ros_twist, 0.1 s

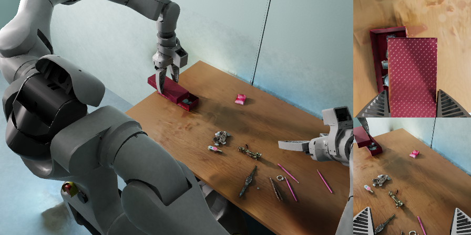R 494 -307 232, 41 58 -70, 82 -58 0, 119. L 549 270 78, 0 0 -100, -100 9 0, 73. Camera -224 -457 983, 52 46 -72, 66 -75 0

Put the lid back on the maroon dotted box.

right_twist: {linear: {x: 0.000, y: 0.000, z: 0.000}, angular: {x: 0.00, y: 0.00, z: 0.00}}
right_gripper: {position: 0.120}
left_twist: {linear: {x: 0.027, y: -0.013, z: 0.000}, angular: {x: -0.05, y: 0.04, z: 0.33}}
left_gripper: {position: 0.069}
